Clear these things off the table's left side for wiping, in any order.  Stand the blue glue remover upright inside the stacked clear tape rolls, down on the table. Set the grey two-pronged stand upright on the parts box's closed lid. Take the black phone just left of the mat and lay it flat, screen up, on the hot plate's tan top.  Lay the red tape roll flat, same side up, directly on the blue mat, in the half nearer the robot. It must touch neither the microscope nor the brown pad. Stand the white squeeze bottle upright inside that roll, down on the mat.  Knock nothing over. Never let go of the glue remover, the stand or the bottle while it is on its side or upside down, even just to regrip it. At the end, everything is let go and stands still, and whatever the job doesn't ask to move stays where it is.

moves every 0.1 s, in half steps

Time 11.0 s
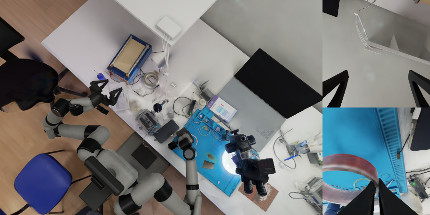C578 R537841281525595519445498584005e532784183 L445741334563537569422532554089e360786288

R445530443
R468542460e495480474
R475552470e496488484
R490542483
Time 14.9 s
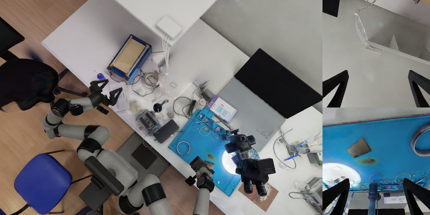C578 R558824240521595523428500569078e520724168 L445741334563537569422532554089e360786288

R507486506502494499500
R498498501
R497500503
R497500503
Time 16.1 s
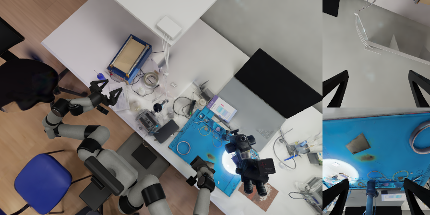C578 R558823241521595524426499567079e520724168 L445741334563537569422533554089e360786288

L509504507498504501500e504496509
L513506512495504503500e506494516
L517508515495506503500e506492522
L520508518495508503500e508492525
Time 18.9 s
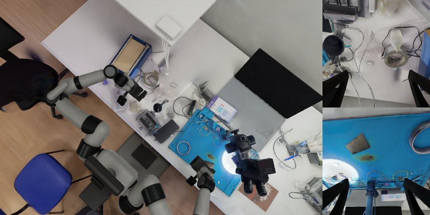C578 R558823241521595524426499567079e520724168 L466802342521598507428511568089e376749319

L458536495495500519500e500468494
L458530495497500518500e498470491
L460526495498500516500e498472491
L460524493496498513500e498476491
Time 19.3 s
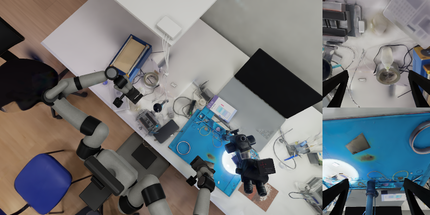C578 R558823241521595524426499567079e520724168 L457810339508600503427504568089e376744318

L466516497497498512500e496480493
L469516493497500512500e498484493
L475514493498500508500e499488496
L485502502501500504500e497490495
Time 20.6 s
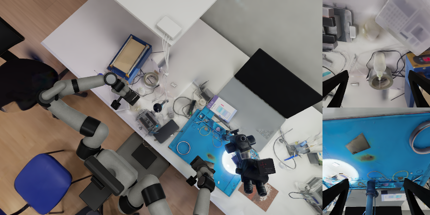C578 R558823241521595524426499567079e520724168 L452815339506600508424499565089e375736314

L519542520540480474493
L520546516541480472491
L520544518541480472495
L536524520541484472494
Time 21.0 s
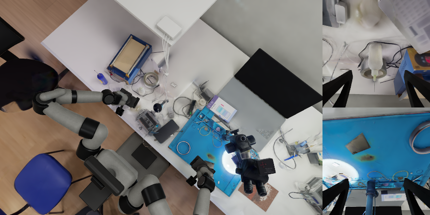C578 R558823241521595524426499567079e520724168 L455827342522590539415498552076e372732309

L539508523536488475500
L524506519524490482500
L510512509513492489500
L501510502507496498500
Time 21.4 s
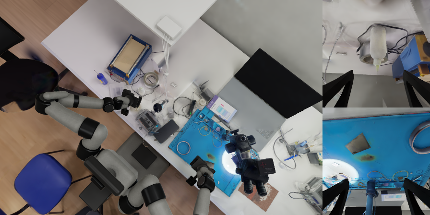C578 R558823241521595524426499567079e520724168 L460828345529579554412500547073e372737310

L500504500
hold
hold
hold
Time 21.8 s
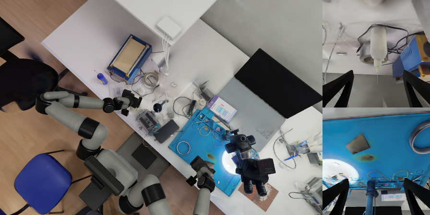C578 R558823241521595524426499567079e520724168 L460828345529578555412500547073e372737310

hold
hold
hold
hold
L508522515
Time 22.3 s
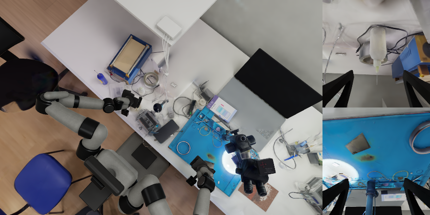C578 R558823241521595524426499567079e520724168 L460828345529579555412499547073e372738310

L515544529
L517562542498498499500
L522568541
L522560531
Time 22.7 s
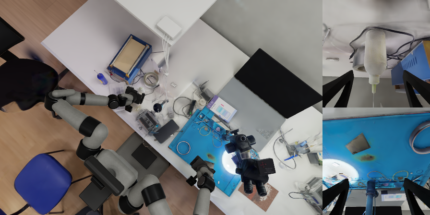C578 R558823241521595524426499567079e520724168 L463840354528578556411499545073e376750316

L517548521
L516536519498502499495e522526512
L514530518500502500495e522520510
L513508512501502498490
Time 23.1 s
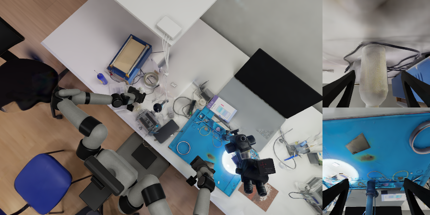C578 R558823241521595524426499567079e520724168 L465848357526579555411499545066e379757318

L514492508501502496490
L505496504501500498490
L501498502500500500490
L499498504500500500490
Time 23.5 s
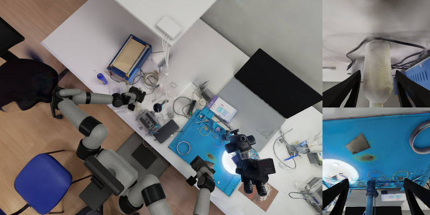C578 R558823241521595524426499567079e520724168 L466848357528579555411499546049e379757318

L501498502500500500490
L499498504500500500490
L499500502500500500490
L499500502500500500490
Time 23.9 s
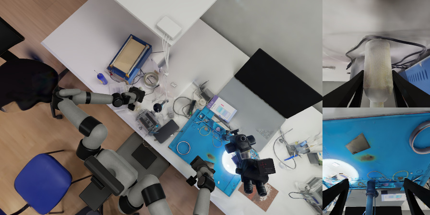C578 R558823241521595524426499567079e520724168 L466847358528579555411499545040e379757318

L500500500500500500495
L500500500500500500495
L500500500500500500495
L500500500500500500505
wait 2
L496474491
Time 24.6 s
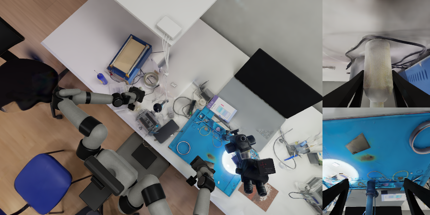C578 R558823241521595524426499567079e520724168 L466847358528579555411499545040e379756318

L495446482
L492414469
L485400463
L486414446499506502500
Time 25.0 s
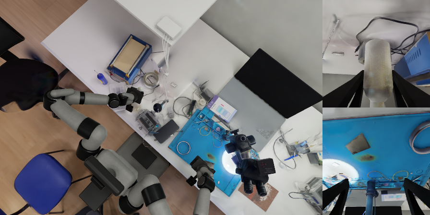C578 R558823241521595524426499567079e520724168 L465830351530578555412501547040e375744314

L489434435502512501500
L495464405499522502500
L502478388499530502500
L520476383501534498500
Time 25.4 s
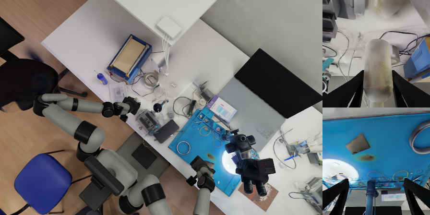C578 R558823241521595524426499567079e520724168 L462825331535581548420499560040e372734307

L538466386505536495500
L565468392506540493500
L580476393504542495500
L594486400501542496500
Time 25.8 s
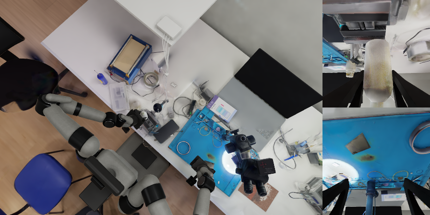C578 R558823241521595524426499567079e520724168 L475821309549579538439500579040e378734309

L598494403500540500500
L601498406500538500500e605532562
L595506404498538501500e616526553
L599506411500538500500
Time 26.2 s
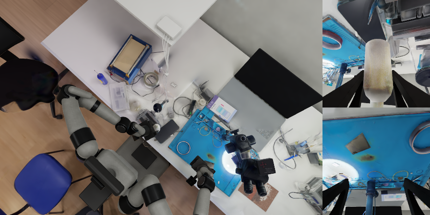C578 R558823241521595524426499567079e520724168 L495821291557579523463501593040e398742320

L605508415501540498500
L598524415500530500500
L596534415498520501500
L598538417498514501500
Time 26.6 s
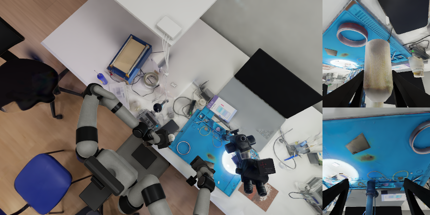C578 R558823241521595524426499567079e520724168 L516826277561578513480500598040e422752324

L598542424498512501500
L581542433498510501500
L568536442498508499500
L547526459
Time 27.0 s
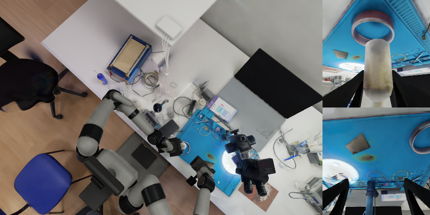C578 R558823241521595524426499567079e520724168 L532834266561579508486501599040e440763320

L534516474
L517504484
L506502493
hold
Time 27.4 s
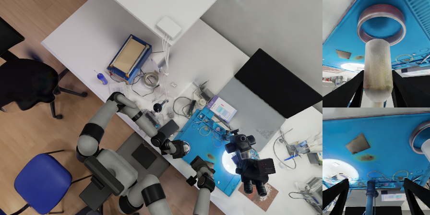C578 R558823241521595524426499567079e520724168 L535835263561579507486501599040e443765318

hold
L499522504
L498546508502502501500
L496548505
L497534495
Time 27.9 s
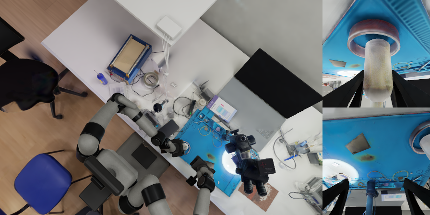C578 R558823241521595524426499567079e520724168 L535843266561579509487499599040e443768317

L502520492
L502516494
L501510496
L500504494
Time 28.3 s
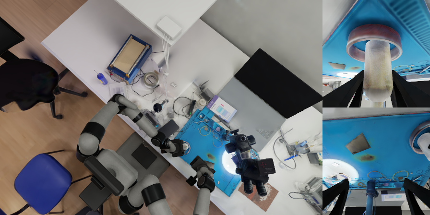C578 R558823241521595524426499567079e520724168 L535845266561579509486499599040e444770317

L500502494
L500502494
L500502494
L500502494
L500502494
L500502494
L500502494498500499527
L500502494498500499527
L499502496500500500517
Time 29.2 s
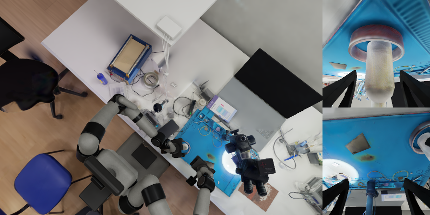C578 R558823241521595524426499567079e520724168 L535845265561579509487500599064e444770317

hold
hold
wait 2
L482478499
L466456497
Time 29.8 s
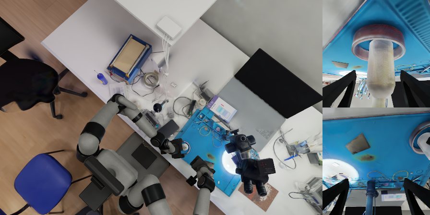C578 R558823241521595524426499567079e520724168 L533842264562578508487500599065e442769317

L450438501
L447434512
L456452525497484503500
L471472536494468507500
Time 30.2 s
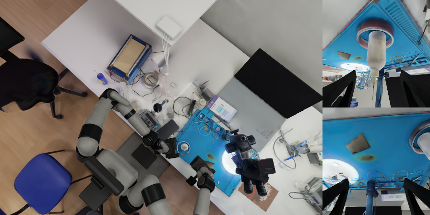C578 R558823241521595524426499567079e520724168 L524832266560579511481501598065e435762321

L479488546489450509500
L486490550485440508500
L484500556485436510500
L486506558485436510500e481542501
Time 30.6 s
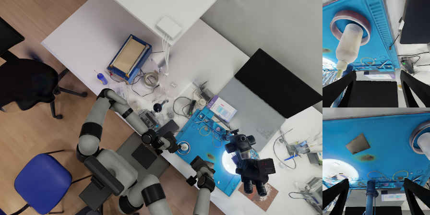C578 R558823241521595524426499567079e520724168 L522831278548584527441507580065e431766322

L487506561483436510500e485540500
L486510558482438512500
L485508560484438512496
L489508563484436512500
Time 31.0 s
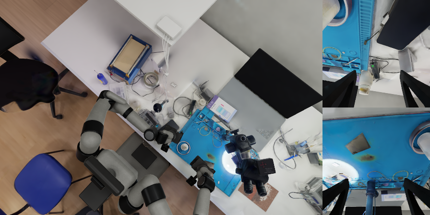C578 R558823241521595524426499567079e520724168 L520832292527590535411510544063e430772322

L488510559482436512500e517496499
L490510557483436510500e523486498
L492502560487438511500
L495500557487440511500
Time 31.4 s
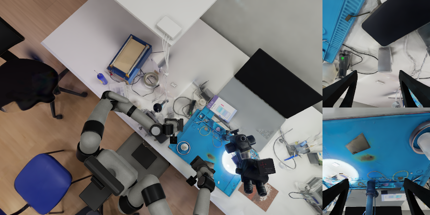C578 R558823241521595524426499567079e520724168 L518833305505594533400506498062e433772321

L494502544487450509500
L491508533488460507500e521476498
L495504519492474506500e521466500
L505492520498484501500
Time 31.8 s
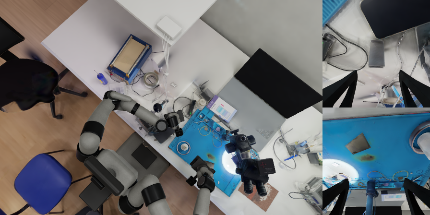C578 R558823241521595524426499567079e520724168 L516835312492596526404500472062e436769321

L506492502498494499500
Le504490499
hold
hold
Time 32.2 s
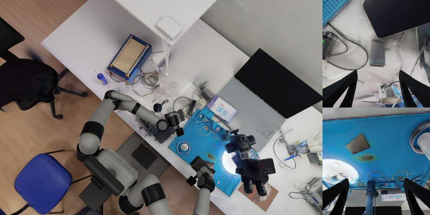C578 R558823241521595524426499567079e520724168 L516834312492596525405500470062e437768321

hold
hold
L500520506504506501500
L498542514510512503500
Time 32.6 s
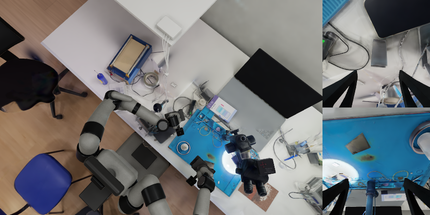C578 R558823241521595524426499567079e520724168 L517836313492596528404500472062e438768321

L491562518515516504500
L493568519515518504500e515496492
L495558517510514503495e517490492
L500538516506506502495
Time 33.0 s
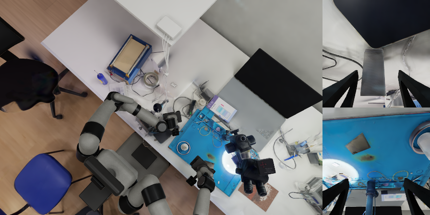C578 R558823241521595524426499567079e520724168 L514850317492593536402499481058e439769319

L506524514502502499494
L502526509
L498518501500502500491
L500506500500502500491e504494499
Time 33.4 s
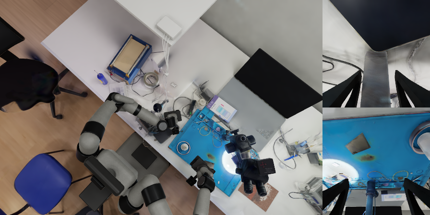C578 R558823241521595524426499567079e520724168 L514853319493593537402500481047e440771319

L504498499500502500491e506490500
L502498501500500500491
L500500500500500500491
L498500499500500500491
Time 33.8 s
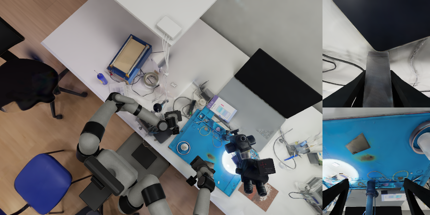C578 R558823241521595524426499567079e520724168 L515853319493593537402500482034e440770319

L500500500500500500491
L500500500500500500491
L500500500500500500495
L500500500500500500495
